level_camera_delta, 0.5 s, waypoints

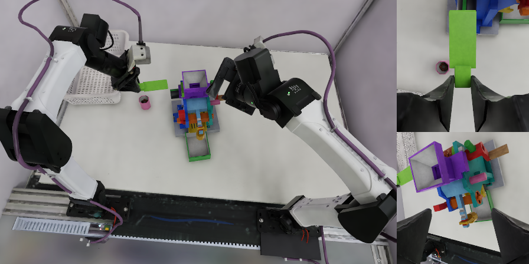R 78 558 406, -28 66 70, 86 49 -12, 85. L -182 614 484, 66 73 16, 19 5 -98, 22. Camera 829, 1 89 46, 100 -1 0

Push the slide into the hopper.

R500500500500500500501 L528502479496508492478
